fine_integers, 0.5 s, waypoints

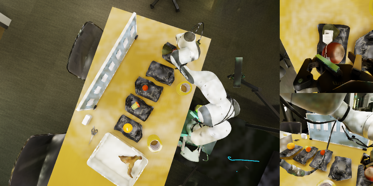R 445 -462 108, -1 0 -100, 5 100 0, 88. Camera 529 31 1432, 3 -6 -100, -89 -46 0
44537,-46198,10842,-806,-31308,-1,8760

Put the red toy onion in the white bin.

44765,-46604,8526,-798,-31350,-98,4728
